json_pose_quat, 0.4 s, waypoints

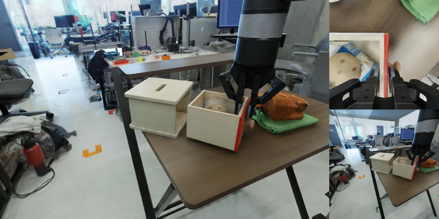R 555 169 93, 1 0 -100, -78 -63 -1, 12. Camera 276 464 286, 84 -31 -45, -36 -93 -3
{"arm": {"position": [0.555, 0.169, 0.093], "rotation": [0.002, -0.903, 0.429, -0.002], "gripper": 0.012}}

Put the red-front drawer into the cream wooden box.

{"arm": {"position": [0.590, 0.161, 0.089], "rotation": [0.002, -0.936, 0.353, 0.001], "gripper": 0.000}}
